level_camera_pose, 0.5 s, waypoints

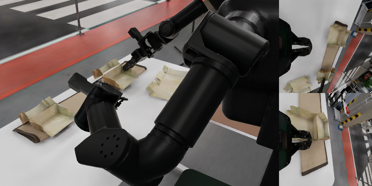R -78 672 1288, -59 76 27, 57 15 81, 2. L -165 626 818, -27 77 57, 48 -40 78, 0. Camera 737, 0 54 84, 100 0 0
R480668572441576527557515581002 L459657454473577557548460578000

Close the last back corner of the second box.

R479671573441576527557515581000
